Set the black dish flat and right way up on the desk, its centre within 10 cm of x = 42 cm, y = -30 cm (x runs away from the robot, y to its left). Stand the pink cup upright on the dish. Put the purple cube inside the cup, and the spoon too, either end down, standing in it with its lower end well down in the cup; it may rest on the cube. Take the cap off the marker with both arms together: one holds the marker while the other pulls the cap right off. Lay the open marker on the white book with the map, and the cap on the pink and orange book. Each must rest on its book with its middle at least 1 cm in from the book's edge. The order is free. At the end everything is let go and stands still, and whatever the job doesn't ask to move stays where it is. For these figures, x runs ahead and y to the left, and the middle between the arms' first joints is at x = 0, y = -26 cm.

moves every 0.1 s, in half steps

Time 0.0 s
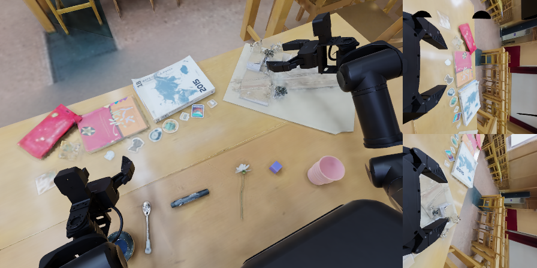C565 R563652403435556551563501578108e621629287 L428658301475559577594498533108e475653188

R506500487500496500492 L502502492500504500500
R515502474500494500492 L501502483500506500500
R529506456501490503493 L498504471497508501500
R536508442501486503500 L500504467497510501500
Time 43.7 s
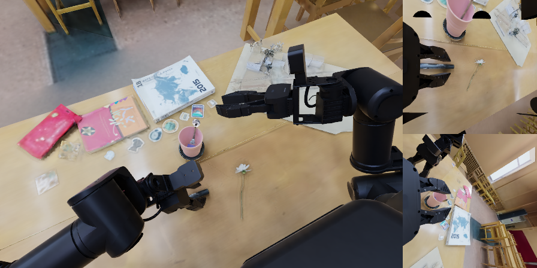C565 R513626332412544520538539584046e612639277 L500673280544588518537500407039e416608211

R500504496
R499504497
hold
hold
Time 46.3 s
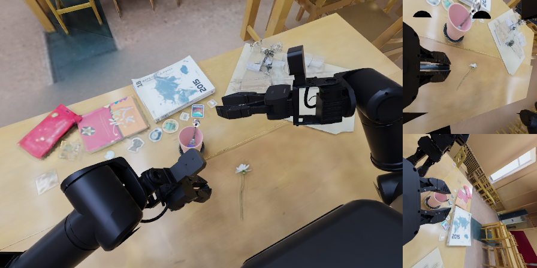C565 R513627331412544519538539584046e625632278 L505662282546586521552493415019e421614216

Re521484503 L499420515499476488490
Re520484505 L499444513500484491490e499492511
L486448525499482493490e488472512
L485440526497478492490
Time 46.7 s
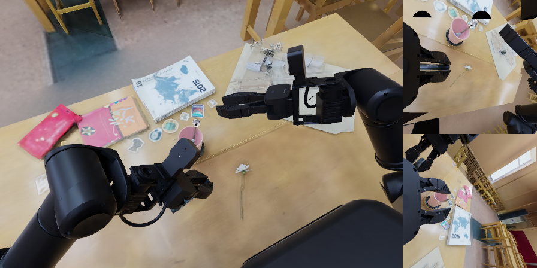C565 R513627331413545519538539584046e627630278 L505650284548584525562487423019e422613219

L480428537498474490490
L488454525499484493490
L479472536497480492490e472448489
L477472544493470488490e468444483
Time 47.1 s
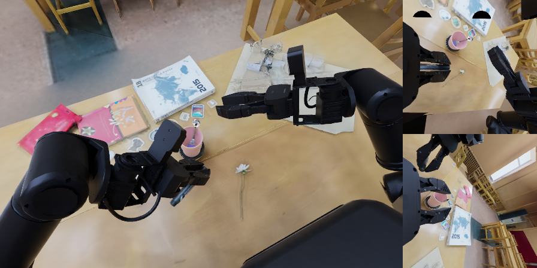C565 R513627331413544519538539584046e627630278 L502641291550581531572481434019e418606219

L463472560493462488490
L468476560493464486490
R493498497496504500500 L467480562493464486490
R487496494494510499500 L467482562492464485490
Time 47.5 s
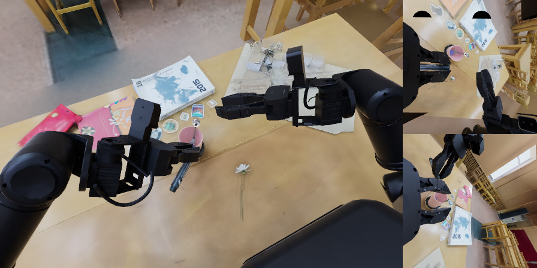C565 R512627331413545521541540582046e627630278 L495636303548578540585470456019e416602218

R473492492489520499500 L466484563492464485490
R460490486485526499500 L466486563492464485490
R451488477480528500500 L468486563492464485490
R449486476481530498500 L468488563494464484490
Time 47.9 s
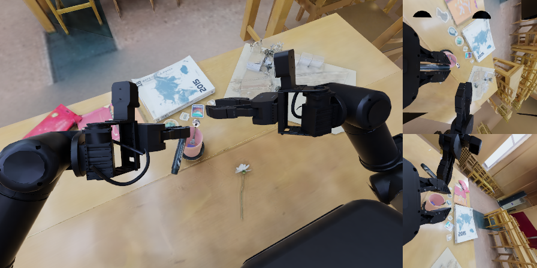C565 R506626329420550533558548566046e620633280 L488633316545575548589459481019e416602218

R446486475481530498500 L468490563494464484490
R444484474480530500500 L469494561492464485490
R463486480488516501500 L483496536495480491490
R466486482490512502500e457508511 L486500531495482491490
